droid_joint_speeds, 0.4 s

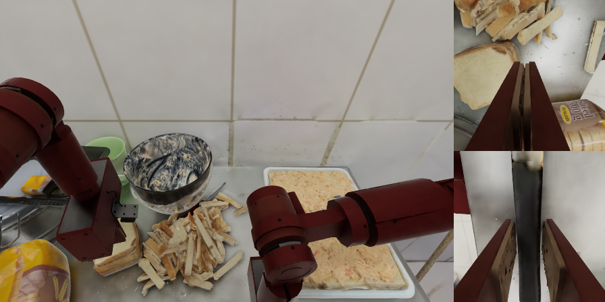R joints 21 98 -8 -90 89 82 4, 366 -70 34, -1 1 -100, 100 7 -1, 16. L joints -43 72 1 -104 -109 90 -10, 475 206 172, 1 0 -100, -97 -25 -1, 0. Base. Camera 272 -2 570, 75 0 -66, 0 -100 0

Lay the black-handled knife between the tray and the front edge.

[0.12, -0.49, -0.03, -0.50, 0.05, -0.03, 0.04, 1.00, 0.01, 0.02, 0.00, -0.03, 0.01, -0.01, -0.06, 0.46, 0.000, 0.000, 0.004]
